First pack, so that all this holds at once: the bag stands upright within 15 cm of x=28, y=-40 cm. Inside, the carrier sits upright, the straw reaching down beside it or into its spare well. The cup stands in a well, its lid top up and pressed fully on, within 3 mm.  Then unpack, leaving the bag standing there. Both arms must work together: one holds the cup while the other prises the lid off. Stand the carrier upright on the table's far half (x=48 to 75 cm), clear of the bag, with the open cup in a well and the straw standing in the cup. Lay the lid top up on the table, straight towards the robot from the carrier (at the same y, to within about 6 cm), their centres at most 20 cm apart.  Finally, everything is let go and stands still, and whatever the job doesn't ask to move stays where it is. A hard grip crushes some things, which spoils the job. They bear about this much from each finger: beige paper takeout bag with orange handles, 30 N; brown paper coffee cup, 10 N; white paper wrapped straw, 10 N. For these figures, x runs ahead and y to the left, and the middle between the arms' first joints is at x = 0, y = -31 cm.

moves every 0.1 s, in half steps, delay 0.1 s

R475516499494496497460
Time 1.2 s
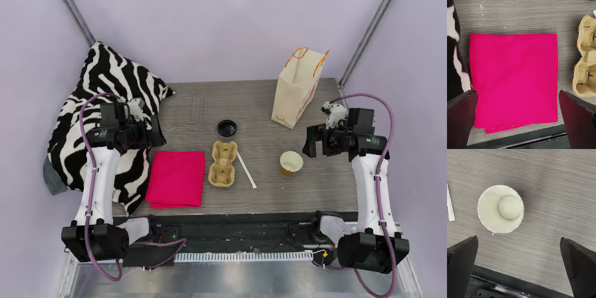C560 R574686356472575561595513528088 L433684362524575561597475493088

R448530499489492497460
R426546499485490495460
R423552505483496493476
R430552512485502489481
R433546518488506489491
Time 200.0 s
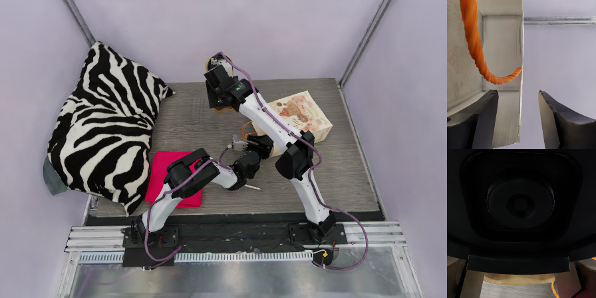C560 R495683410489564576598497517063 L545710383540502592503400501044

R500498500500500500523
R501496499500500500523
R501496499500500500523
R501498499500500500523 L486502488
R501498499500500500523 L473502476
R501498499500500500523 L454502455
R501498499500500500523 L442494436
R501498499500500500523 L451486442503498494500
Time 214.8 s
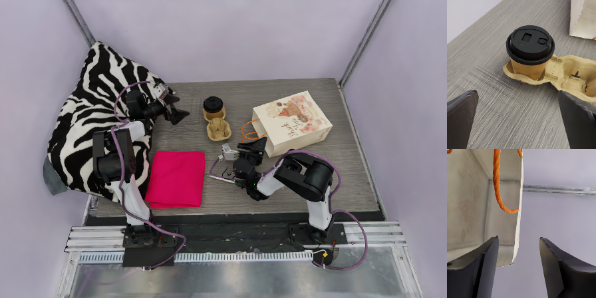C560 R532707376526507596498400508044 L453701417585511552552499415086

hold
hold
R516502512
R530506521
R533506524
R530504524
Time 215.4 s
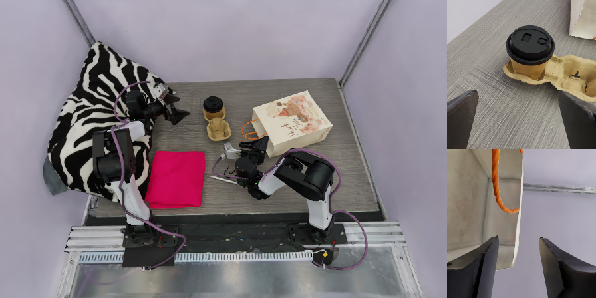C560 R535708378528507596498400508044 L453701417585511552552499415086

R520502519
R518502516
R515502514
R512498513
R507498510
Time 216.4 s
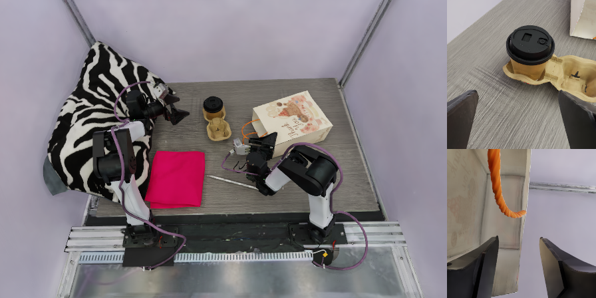C560 R543709383527508596497400509044 L453701417585511552552499415086

R501492504503498503493
R501492501501498501493
R499492501503498503486
R499492501503498503486
R499492501503498503486
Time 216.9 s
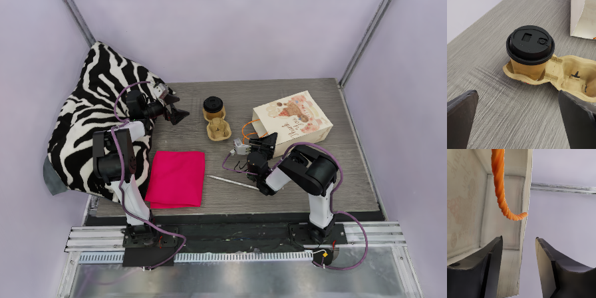C560 R544710383527508596497400509032 L453701417585511552552499415086

R500492500503500503486
R500492500501500501486
R500492500501500501488
R500494500501500501491
R500496500501500501493
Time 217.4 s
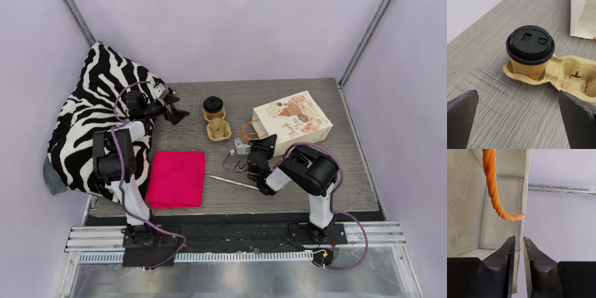C560 R543709383526507596498400508008 L453701417585511552552499415086

R500500500500500500495
R501504499
R501508499
R501508499
R501508499
R501508499
R501508499
R501508499
R501508499
R501508499
R501508499
R500508500
R500506500
R500506500
R500506500
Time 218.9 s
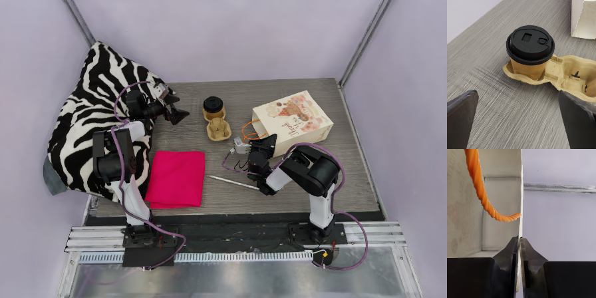C560 R543708383526506596499400507003 L453701417585511552552499415086

R500506500
R501504499
R500504500
R500504500
hold
R500490500
R500478500
R506438497495500512498
R510402496492500526498
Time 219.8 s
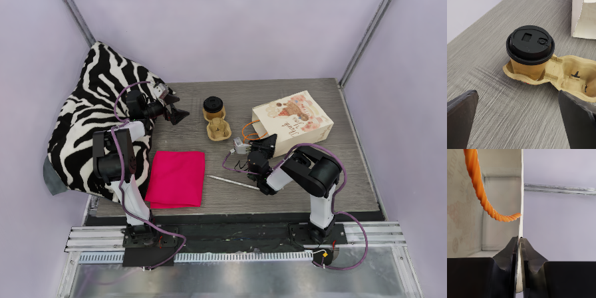C560 R543707383526508596496400509003 L453701417585511552552499415086

R516384494491502541498
R516384497492502551498
R513406494487500552498
R512426492482496549498
R515432489483496550499
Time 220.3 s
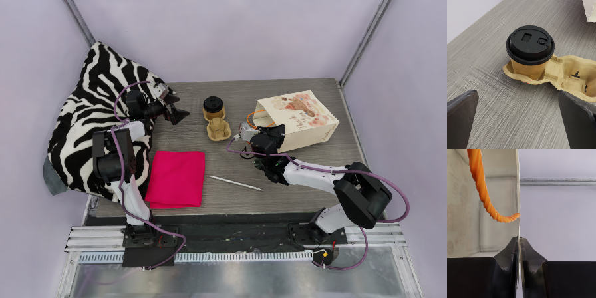C560 R548688381525521595517403517002 L453701417585511552552499415086

R515426489486496553499
R516422488490498555499
R515420489491498556499
R513426488490496558499
R511430488491496559499
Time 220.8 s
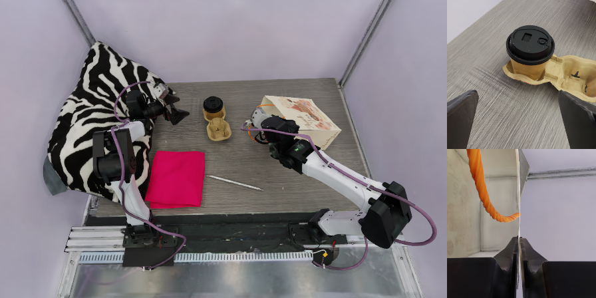C560 R555677379520538590540413528002 L453701417585511552552499415086

R508438488491494559498
R505442488491492559498
R502450487493490561498
R499452490493490561498
R493460490493488561498
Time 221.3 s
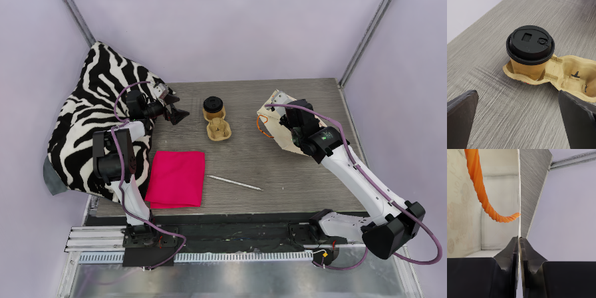C560 R564669375513551585564430533002 L453701417585511552552499415086

R488464489493486561498
R483472491493484561498
R481474491494482562498
R475480493494480562498
R472484493495480561498
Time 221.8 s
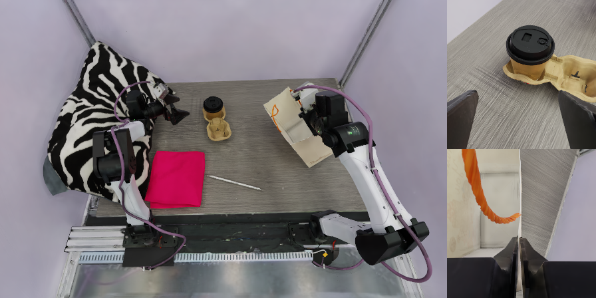C560 R572668372501561579582454534003 L453701417585511552552499415086

R466490495497478559498
R463490498500478554498
R462486502502478547498
R463484507505480538498
R468484513508482533498
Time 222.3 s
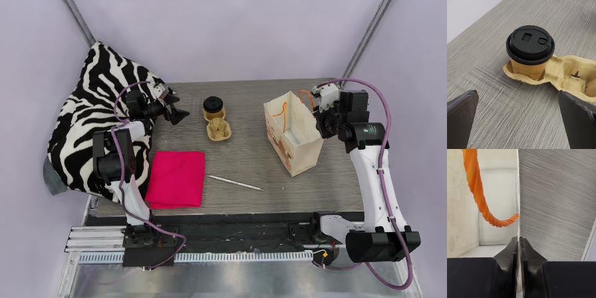C560 R573671368482566573591483537002 L453701417585511552552499415086

R475486517510486529499
R482486522513488526499
R483480526516488521499
R483474529519488515499
R479472530519488509499
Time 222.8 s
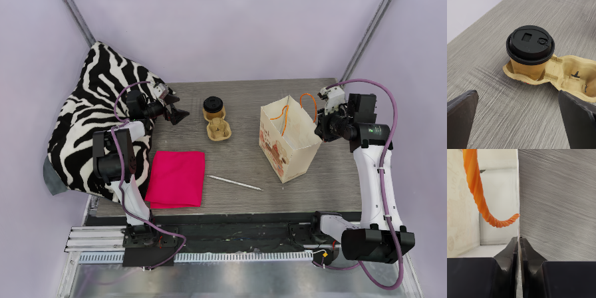C560 R573674366472567569592499538002 L453701417585511552552499415086

R480470532521488508499
R483470532521490505499
R484468533521490505499
R488468532521492502499
R493468534520494501499
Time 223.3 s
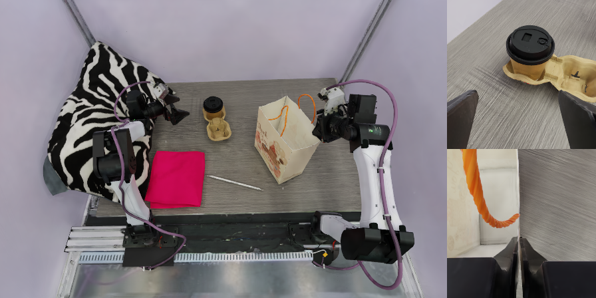C560 R571674366468566568591503541002 L453701417585511552552499415086

R498470531520496498499
R501474528517498498499
R504476523514500498499
R503482516511500498499
R502488509507500496499
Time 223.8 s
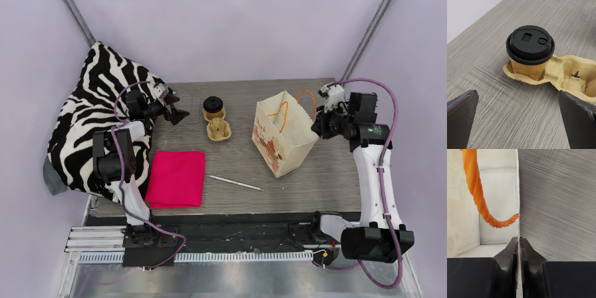C560 R570672369465561571590501543002 L453701417585511552552499415086

R501492504
R503496500
R504498499
R504498499
R504498499
R504498499
R504498499
hold
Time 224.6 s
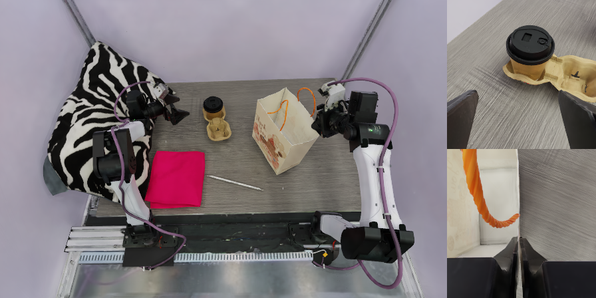C560 R570671370466560572590500543002 L453701417585511552552499415086

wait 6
R499508499
R497516500
R497518500
R499524499
R497530500
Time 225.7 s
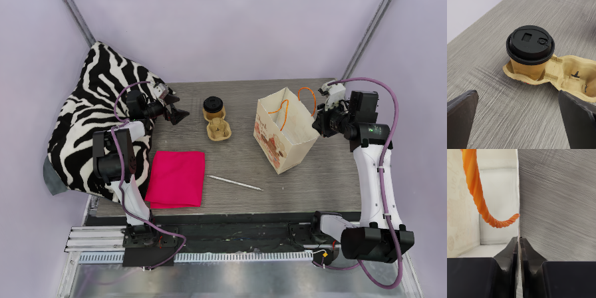C560 R571671370467560573591499542002 L453701417585511552552499415086

R497528500
R499522501
R497518503
R497516503
R497516503
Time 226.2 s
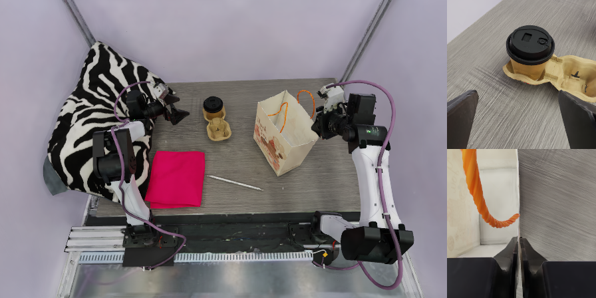C560 R571674370467561572591499542002 L453701417585511552552499415086

R497512503501500501538
R497512503501500501538
R497512500501500501532
R497514500
R497514497
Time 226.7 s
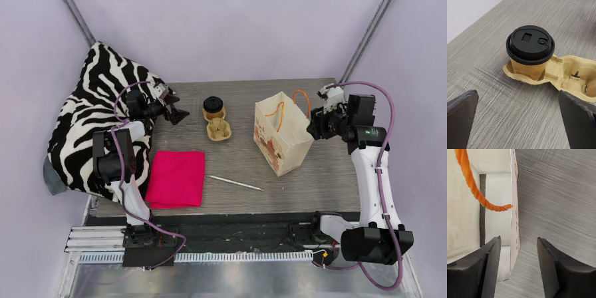C560 R571674370467560573591498542039 L453701417585511552552499415086

R497508500
R497504500
hold
hold
hold
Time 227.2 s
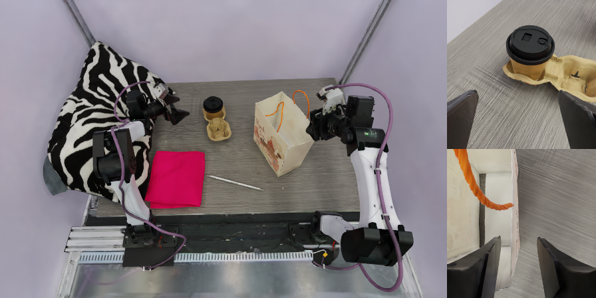C560 R571675370467560573591498542039 L453701417585512552552499415086

hold
R497484497 L518522505
R496466496 L536546508
R499438490 L548564511
R502412485 L560582513
R504428483 L549574512
R509442462498496504500 L542564513
R510456442498490507500 L536554516
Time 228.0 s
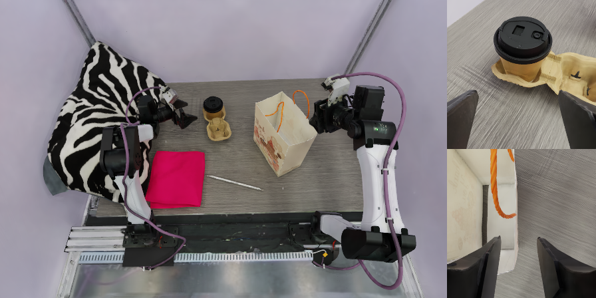C560 R570662370466556576590496543039 L461711418585513551552497414086

R513458437500488508500 L536550516
R493432439506484503540 L546556518
R470418443507480499540 L550554520
R460418450504480496537 L548548524
R451426461500478494510 L552536534
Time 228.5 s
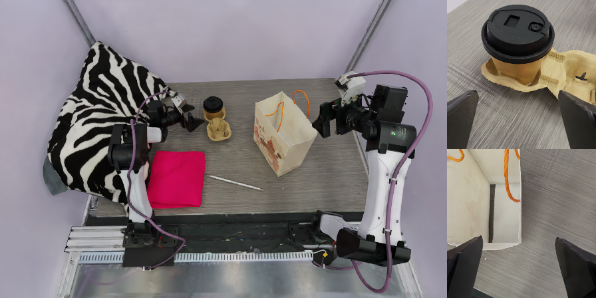C560 R572651362463552577589497545079 L468720419585513551552497415086

R445440472495478494506 L554520545506496500500
R446454482492478494500 L553508549508496500500
R442466493490478492500 L552504545507498499500
R438476500490478492500 L547508541504498499500
R436480504492478494500 L541512536
